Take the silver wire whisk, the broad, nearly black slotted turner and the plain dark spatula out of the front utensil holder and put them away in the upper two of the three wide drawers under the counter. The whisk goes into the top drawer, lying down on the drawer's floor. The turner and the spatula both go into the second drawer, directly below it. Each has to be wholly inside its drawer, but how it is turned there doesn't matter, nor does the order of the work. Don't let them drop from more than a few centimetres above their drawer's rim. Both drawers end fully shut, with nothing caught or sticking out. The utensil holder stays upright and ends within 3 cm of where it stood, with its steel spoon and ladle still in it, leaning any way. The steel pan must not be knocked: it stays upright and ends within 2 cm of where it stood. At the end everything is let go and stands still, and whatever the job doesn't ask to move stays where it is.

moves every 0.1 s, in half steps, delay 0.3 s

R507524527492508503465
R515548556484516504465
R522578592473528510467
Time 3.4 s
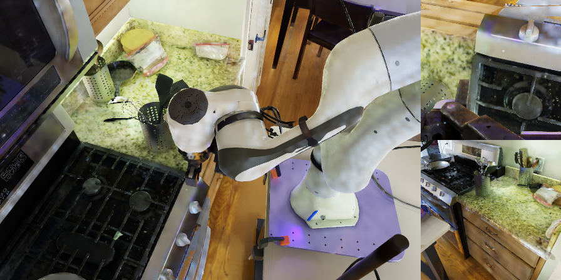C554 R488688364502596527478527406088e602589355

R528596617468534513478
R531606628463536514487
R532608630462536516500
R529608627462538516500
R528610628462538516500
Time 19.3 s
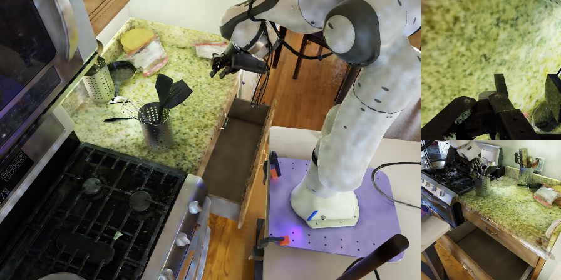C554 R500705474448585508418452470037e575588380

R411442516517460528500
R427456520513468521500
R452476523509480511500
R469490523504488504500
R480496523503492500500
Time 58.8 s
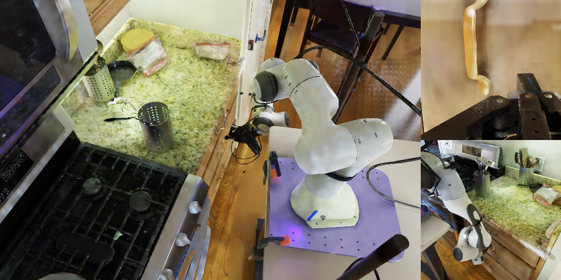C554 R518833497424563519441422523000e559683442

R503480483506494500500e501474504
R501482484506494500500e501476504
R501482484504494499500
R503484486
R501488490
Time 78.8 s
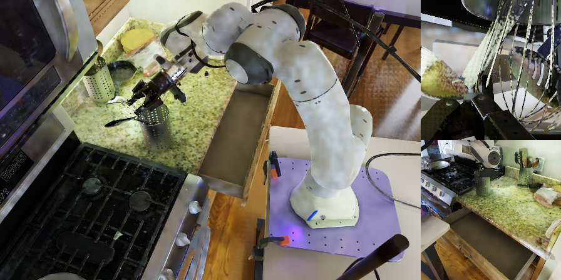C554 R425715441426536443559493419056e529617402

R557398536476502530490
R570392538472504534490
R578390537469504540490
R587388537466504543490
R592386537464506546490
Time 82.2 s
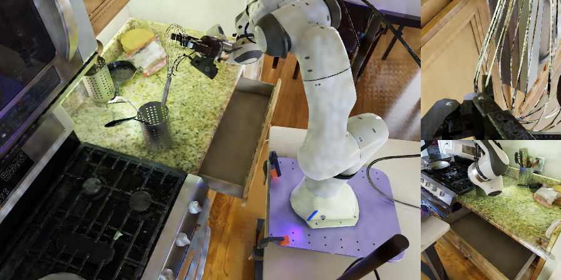C554 R468664473425448459558478421056e552617422

R540488517453522437490
R540494511453522437490
R541508504454520435490
R544520498456518437490
R552542498460518438490
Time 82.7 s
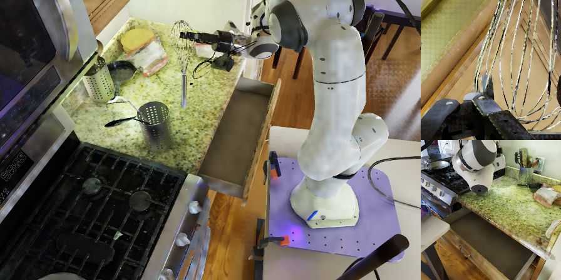C554 R474664482407469481535440428056e559605411

R559562499463518441490
R568590499467518442490
R574610499468518444490
R581634501473518445490
R585650502477518446490
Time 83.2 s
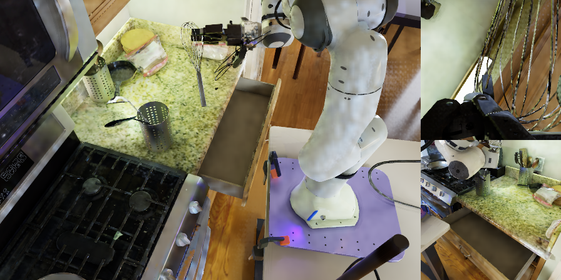C554 R481670486400498494505417444056e566595400

R588662502478516448490
R589670503480514446490
R589678509480514446490
R589680512480514446490
R589682512480514446490
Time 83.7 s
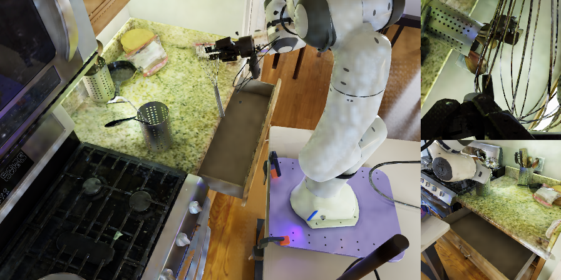C554 R495694488404528504473412461056e567594398

R589680515480512446490
R591680519478512445490
R592678523480512444490
R588678525481512442490
R585676522481512439490
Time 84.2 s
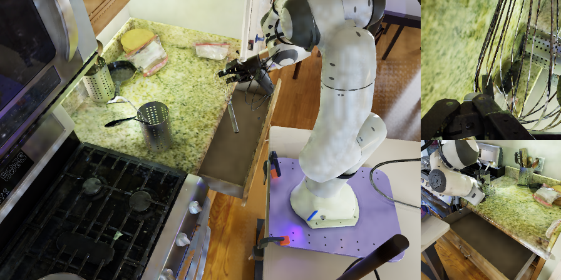C554 R511729489418557508443420479055e560601407

R578672518481514437490
R572668515482516435490e424588546
R565662511484518431490e413592535
R559658508485520427490
R551654505487522425490
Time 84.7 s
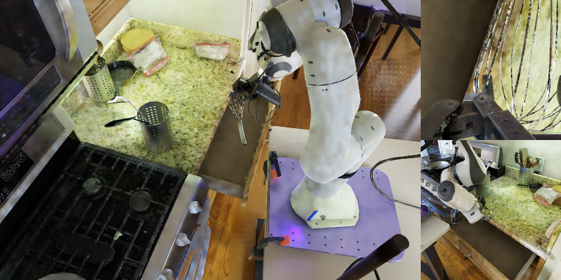C554 R524757491438578506422438496055e551612416

R547650507489522425490
R541636510494516435490
R540622517498512445490
R537598525502506463490
R533578532505500474490
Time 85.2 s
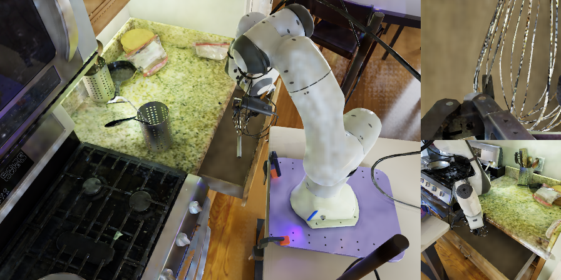C554 R531785487473596501405474516055e535629420

R530552535507496484490
R524536535507496490490e502540518
R519516532508496491490
R513504530507496493490
R512496525506496494514
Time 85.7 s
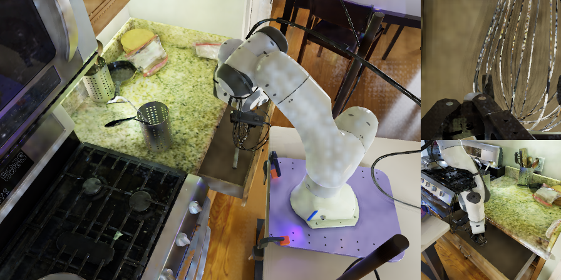C554 R535804486491600498403491521055e525646421

R509494523506496494509
R511494520506494494509
R513494518506494494500
R511494514506496494500
R507496510
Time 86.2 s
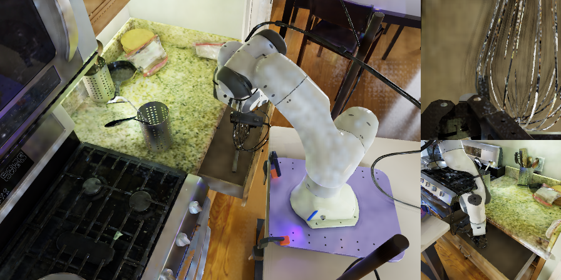C554 R535805488491600499403491521063e525649422

R503498503
hold
hold
hold
hold
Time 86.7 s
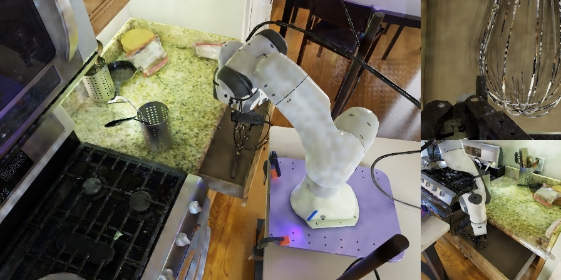C554 R536804490494600502402493519064e526648422

R501470499
R501442499
R507408499497502509500
R514382494496504513500
R514382486493504516500
R514392477490502518500
R507424470490500516500e537422488
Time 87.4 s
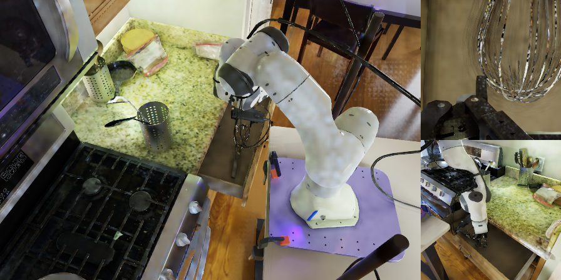C554 R537799493494600503402493519064e527645422

R503454469492498511500
R500476469492496509500
R494488472493496507500
R493492473494496506500
R491492477494496506500
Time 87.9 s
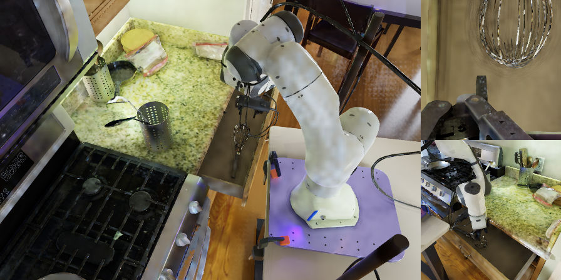C554 R540785494488599503403488523064e532633420

R494490483496496504500
R496490490
R499492496
R501496499
hold
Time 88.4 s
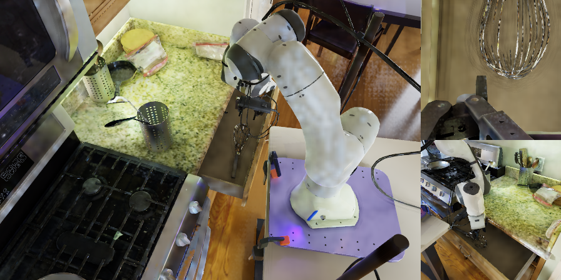C554 R539785490486599500403486522064e532631420

R504502501
R503502503
R503502503
R501502504
hold
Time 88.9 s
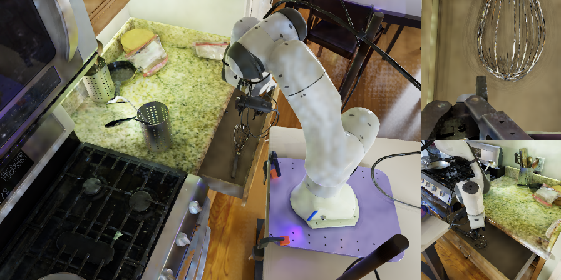C554 R539784490485599499403486521064e533630419

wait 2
R499504501
R531484494499502507460
R564466487497502514460
R606444478493504524460
R631422469492508534460
R638434465493510547460
R634452461493510555469
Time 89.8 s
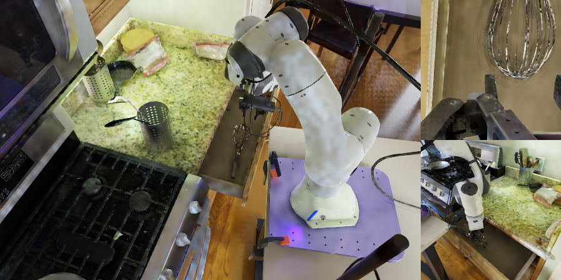C554 R544783489484599498403485521047e536629420

R618502459496508561478
R604546462499508561488
R562588477500506545500
R524622493502502530500e576608577
R473618513503500517500e536602560
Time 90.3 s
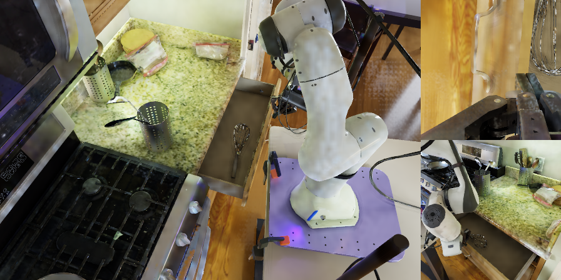C554 R571775482457590492412461527002e556623428

R437600527502498513500
R428566536503498511500
R435538540506500511500
R447520540506502511500
R454512536506504511500
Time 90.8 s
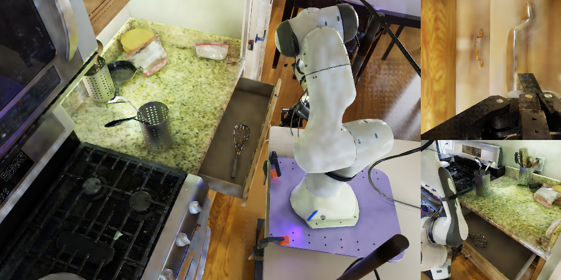C554 R574790477441580492421445527000e569634439

R449512534507506513500
R441514534507506515500
R417514542510506521500
R394514550510504527500
R373514558510504530500
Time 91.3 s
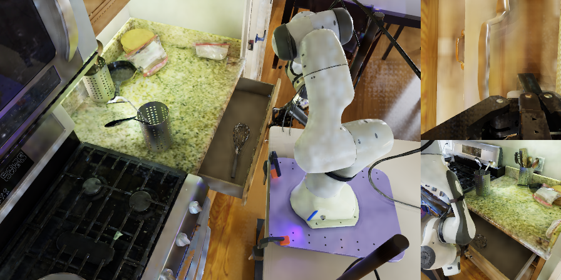C554 R565792481437577492424440525000e568638440

R361514562510504532500
R354514564512504534500
R354514564513504535500
R356514564512504537500
R361514562510504535500
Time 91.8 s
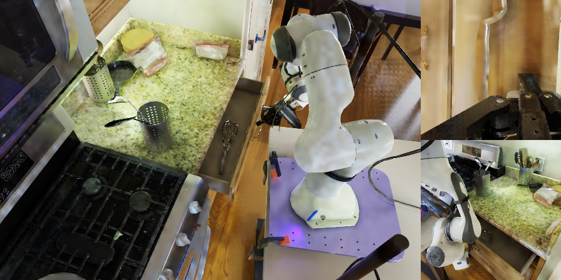C554 R547792488427568496433429522000e567642441

R373514558510504532500
R386514553510504530500
R407514546507506524500
R427512540506506520500
R441512537504506516500
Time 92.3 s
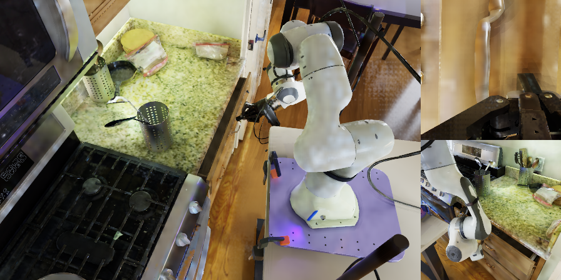C554 R526792495417555498445418517000e566649443

R449510534504506513500
R454510533504508513500
R454508533503508511500e513536507
R458508532503508511500
R461508531502508510500
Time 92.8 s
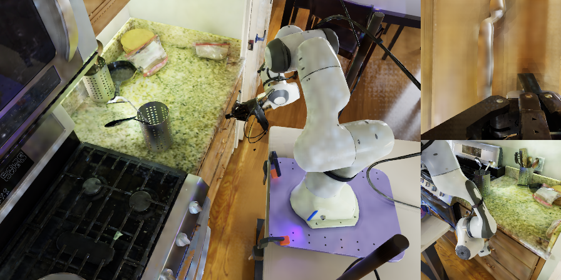C554 R515793498413549498452414515000e565655444

R471508527501508507500
R472506526501506507500
R472506526503506506500
R471506524503506506500
R504500513503506506500
